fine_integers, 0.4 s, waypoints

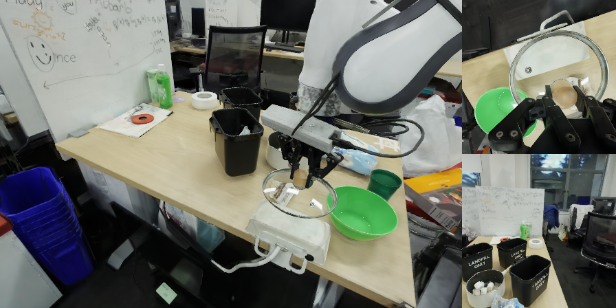R 471 136 148, 0 0 -100, 100 6 0, 37. Camera 262 527 484, 63 -54 -56, -64 -77 2
47081,13596,14809,-21536,-22870,102,3677

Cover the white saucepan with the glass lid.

57675,-796,14494,-21472,-22950,33,32
